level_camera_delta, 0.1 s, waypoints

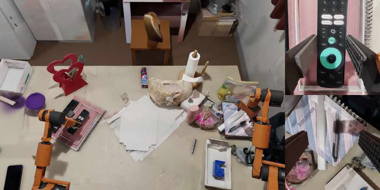R 527 1152 522, 23 96 15, 56 0 -83, 71. L -377 1243 524, 17 94 29, 86 0 -50, 43. Camera 1307, -1 87 49, 100 1 0

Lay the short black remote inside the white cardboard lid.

R498500502500500500502 L496513502500503500488
